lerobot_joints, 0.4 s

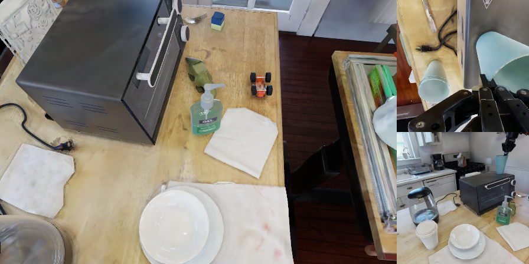R joints -10 32 -18 -68 19 106 -21, 706 -257 328, 18 8 -98, 13 99 11, 3. Camera 509 346 574, 2 -46 -89, -100 -7 1
{"j1.pos": -10.5, "j2.pos": 32.5, "j3.pos": -18.1, "j4.pos": -67.6, "j5.pos": 18.9, "j6.pos": 105.6, "j7.pos": -21.3, "grip.pos": 4}

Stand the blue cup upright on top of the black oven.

{"j1.pos": -11.2, "j2.pos": 32.8, "j3.pos": -17.5, "j4.pos": -67.4, "j5.pos": 20.3, "j6.pos": 105.6, "j7.pos": -21.7, "grip.pos": 34}
